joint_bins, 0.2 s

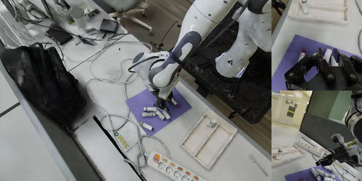R joints -24 27 4 -122 36 121 30, 474 -58 102, -13 61 -78, 98 20 0, 36. Camera 835 95 983, -29 -35 -89, -75 66 -1

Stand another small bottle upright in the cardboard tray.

133 130 122 135 121 135 136 105
